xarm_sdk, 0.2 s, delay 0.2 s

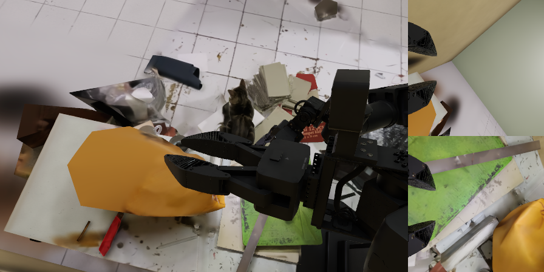R 345 -227 125, 31 32 -90, 83 -55 9, 50. L 538 -20 679, 94 -16 -29, -29 -80 -53, 40. Camera 481 103 1050, 7 -38 -92, -98 -19 0
right.set_servo_cartesian([345.0, -226.9, 125.1, 174.5, -25.7, 58.8])
right.set_gripper_position(461)
left.set_servo_cartesian([538.5, -19.8, 679.0, -118.5, -52.9, -76.0])
left.set_gripper_position(372)

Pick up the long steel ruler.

right.set_servo_cartesian([310.7, -198.9, 95.4, 177.2, -19.0, 67.0])
left.set_servo_cartesian([555.2, -79.1, 680.6, -103.4, -49.3, -93.8])
left.set_gripper_position(362)
